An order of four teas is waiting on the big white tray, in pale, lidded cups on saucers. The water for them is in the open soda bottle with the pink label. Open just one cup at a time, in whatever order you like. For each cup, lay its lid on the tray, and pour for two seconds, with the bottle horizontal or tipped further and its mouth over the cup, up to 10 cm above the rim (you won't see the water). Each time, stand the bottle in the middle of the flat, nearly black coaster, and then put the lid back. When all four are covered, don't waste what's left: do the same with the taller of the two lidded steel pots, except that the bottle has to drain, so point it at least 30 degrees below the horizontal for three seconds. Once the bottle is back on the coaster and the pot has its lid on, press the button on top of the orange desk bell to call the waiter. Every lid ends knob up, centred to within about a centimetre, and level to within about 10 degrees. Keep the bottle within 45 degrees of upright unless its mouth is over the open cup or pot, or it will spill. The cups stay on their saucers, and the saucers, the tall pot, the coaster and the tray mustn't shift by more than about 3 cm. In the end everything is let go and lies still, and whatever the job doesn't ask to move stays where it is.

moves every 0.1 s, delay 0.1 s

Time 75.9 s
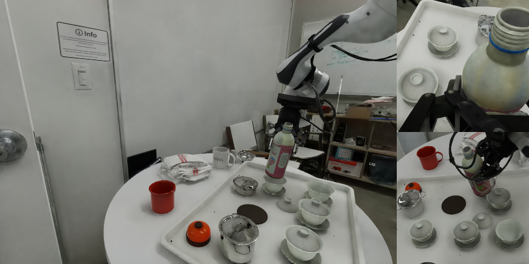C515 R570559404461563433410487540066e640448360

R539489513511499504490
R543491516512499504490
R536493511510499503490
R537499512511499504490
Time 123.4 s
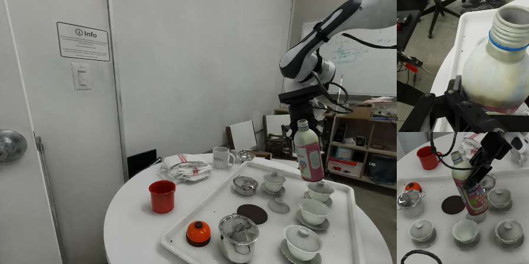C515 R587554389486564425415531542066e640440354

R531519487501500491490
R526527483502499490490
R524533482502499490490
R521540479503499488490
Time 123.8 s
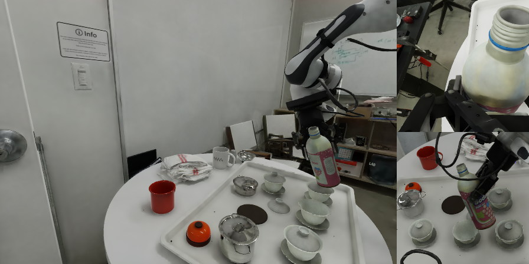C515 R595559387491564424418538542066e641440354

R518545478503499487490
R514543481503499488490
R515538484504499486490
R516534487504499484490
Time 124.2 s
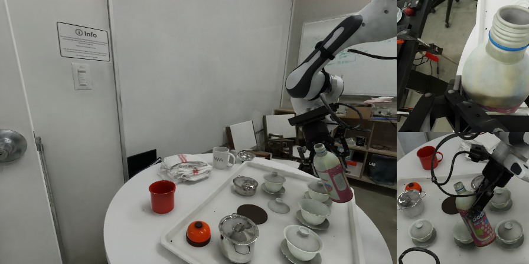C515 R600571380500565424423549542066e637442353

R520525492504499480490
R523519496504498477490
R523517499505498475490
R522517502505498473490
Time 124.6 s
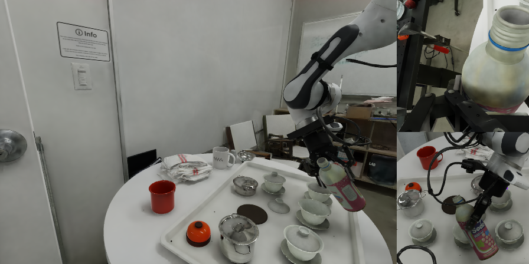C515 R605576378512566426433561543066e633445353

R519518503504498472490
R517519504503498472490
R511516504502498480490
R510515505501498480490
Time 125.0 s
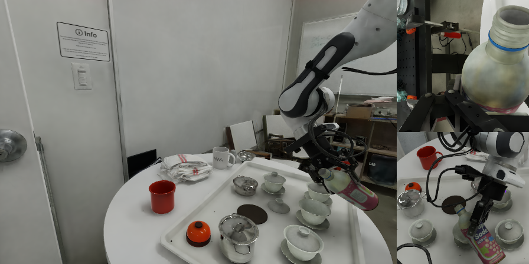C515 R610580377529564429451574546066e628449351

R510513505501498479490
R508510506501498482490
R507507506501498480490
R507503505501497478490
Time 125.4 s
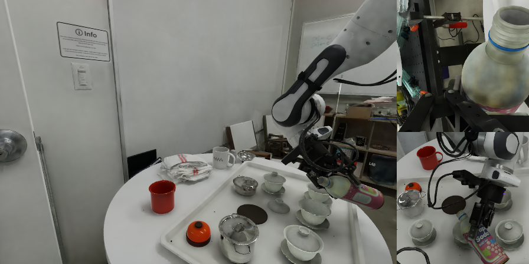C515 R613582377540558429466581548066e623456351

R506498505502497474490
R505497505502497473490
R503498505502497474490
R502499505502497475490
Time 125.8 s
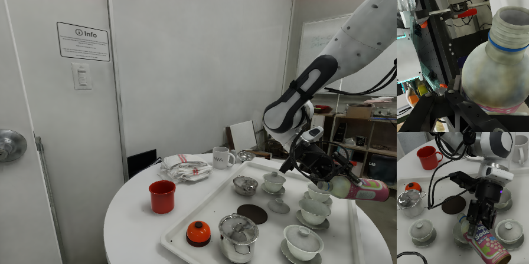C515 R615580377555546430490586549066e619464351

R501501506501497480490
R501503506501498485490
R501504506500498491490
R502504506500498495490
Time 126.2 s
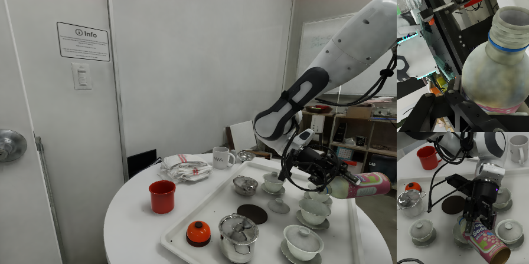C515 R615579377562538431503586551066e616471351

R502503506499498497490
R501502504
R501502503
R501503502
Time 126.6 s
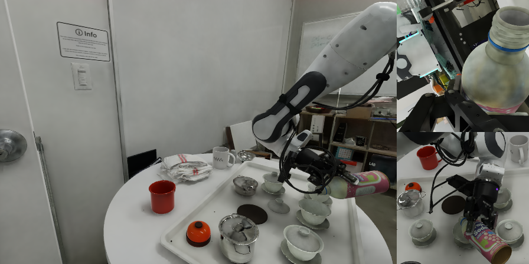C515 R615579378564536432506586551066e615474351

R501503501
R501502501
hold
hold
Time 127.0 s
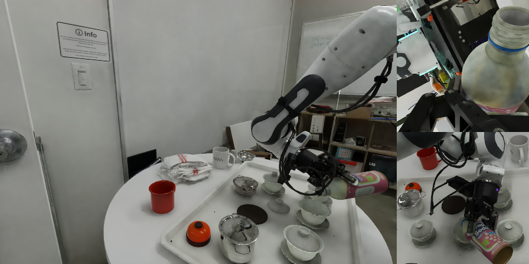C515 R615580379565535433507586551066e615476351

hold
hold
hold
hold
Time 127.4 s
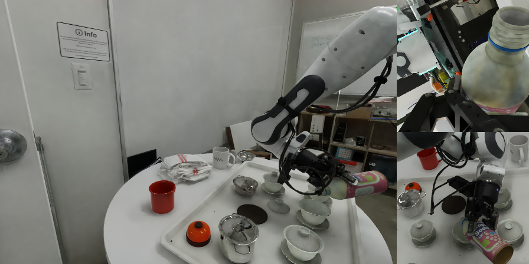C515 R615580379565535432506586551066e615476351

hold
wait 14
R501501498500500504490
R501502498499500508490
R500505498499500516490
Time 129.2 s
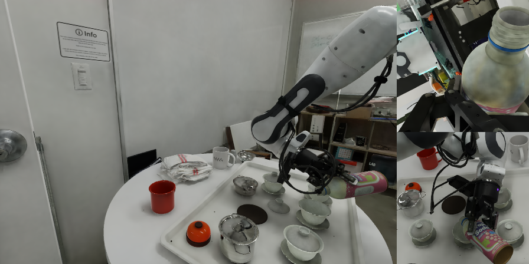C515 R615580379564536432505586550066e615475352

R500507498499501522490
R498509497499502526490
R496509495498503529490
R493506493497503530490
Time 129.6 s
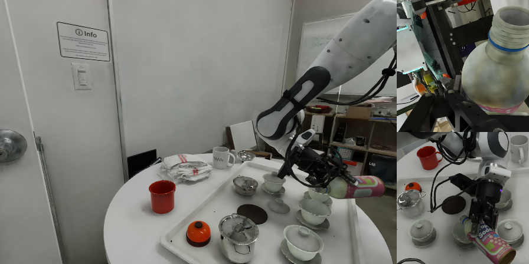C515 R615582380557547433485587548066e618467352

R491503492497503531490
R488497492498503531490
R486491492498504531490
R484487493498504531490
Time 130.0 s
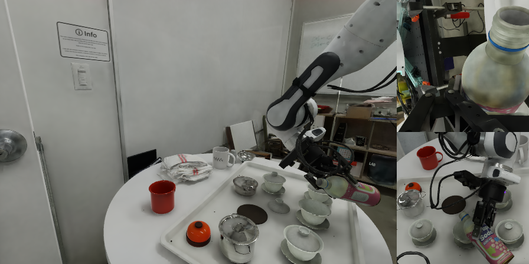C515 R613583380542558430461581544066e623458352

R482484494498504531490
R480486495499504531490
R478488496499504531490
R477489497499503530490
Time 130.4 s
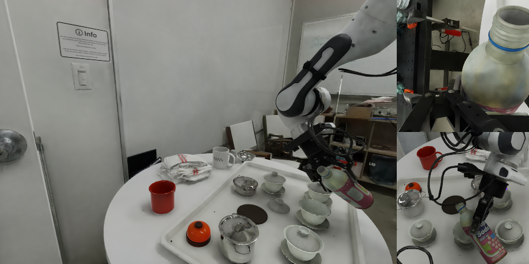C515 R608578379526564428442570542066e629449352

R476489499499503528490
R478479504499503525490
R479470510500504523490
R477455518500504522490
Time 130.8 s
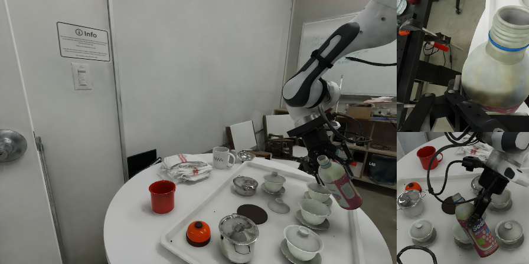C515 R602573379509566426426554539066e635443353

R475442523499504521490
R470442524498504520490
R463449525498504519490
R455469523498503517490
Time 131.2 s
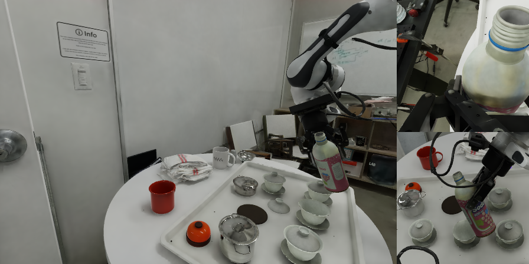C515 R595556385493566425416537540066e641438352

R450488520498502515490
R457501515498502511490
R456515513497502510490
R455525512497502510490
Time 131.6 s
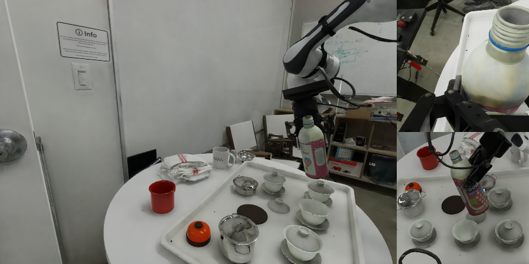C515 R585551388486565425413527540066e642438353

R452530513497502511490
R460528513498502509490
R460531513498503509490
R458533512499503510490
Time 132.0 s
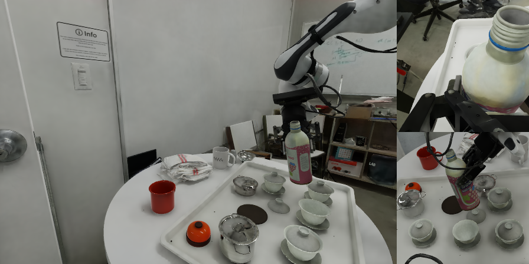C515 R574555387481561423410521539066e638444356

R453536511499503511490
R461532511499503509490
R460535509499503509490
R459537508499504510490
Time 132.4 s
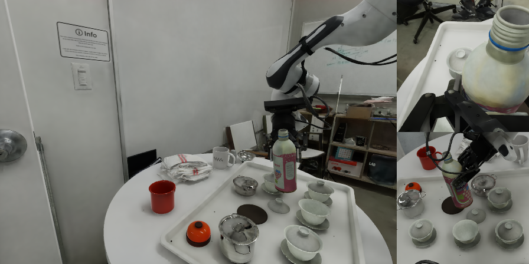C515 R564563387477558422408514538066e635452360

R456539507499504511490
R463534507499504509490
R467534507499504508490
R471533507500504507490
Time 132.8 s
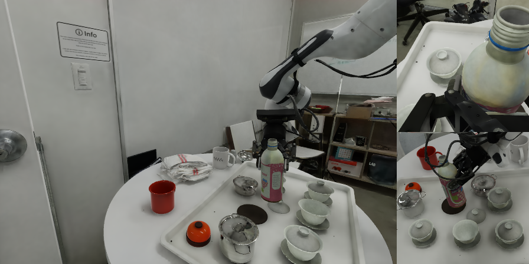C515 R555570385472555422408507538066e632460362

R473531507500504507490
R475529507500504506490
R478526507499504505490
R482523508499504504490
